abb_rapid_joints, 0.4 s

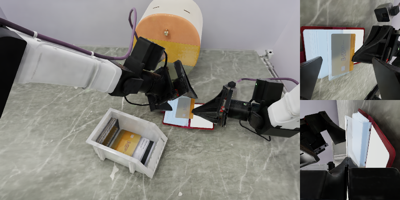R joints -6 120 39 48 -67 57, 351 -173 47, 42 88 -21, -5 -21 -98, 0. L joints -42 124 82 4 15 -53, 370 -122 69, 40 -70 -59, -11 -68 73, 91. Camera -14 -20 501, 66 -1 -75, 1 -100 3
T_ROB_R: MoveAbsJ [-5.7,120.1,39.3,47.6,-67.1,56.5], vmax, fine, tool0;
T_ROB_R: g_MoveTo 0.3;
T_ROB_L: MoveAbsJ [-42.1,124.0,82.1,4.3,14.8,-53.0], vmax, fine, tool0;
T_ROB_L: g_MoveTo 91.2;

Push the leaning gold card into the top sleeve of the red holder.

T_ROB_R: g_MoveTo 0.0;
T_ROB_L: MoveAbsJ [-43.0,125.2,83.2,5.0,14.9,-53.0], vmax, fine, tool0;
T_ROB_L: g_MoveTo 91.6;
